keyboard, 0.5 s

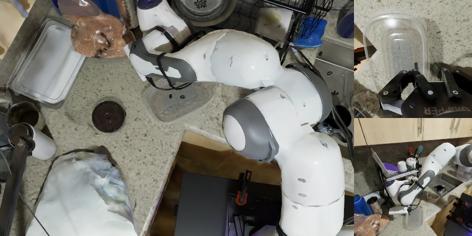R -24 1179 455, 13 96 -25, -45 28 85, 42. Camera 1211, 0 97 26, 100 0 0

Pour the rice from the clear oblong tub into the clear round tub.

> a3 r33 w5 x1
